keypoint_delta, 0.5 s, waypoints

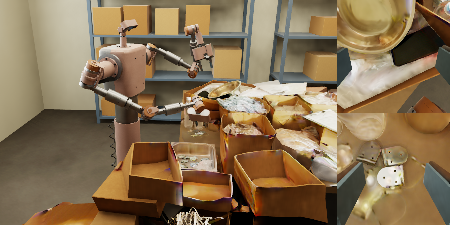R 224 794 1925, 20 81 55, 94 1 -35, 54. L 275 448 2166, 27 96 -8, -87 21 -44, 78. Camera 868, 0 34 94, 100 0 0

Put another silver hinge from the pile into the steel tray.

R500510510504500498496500502 L500500500
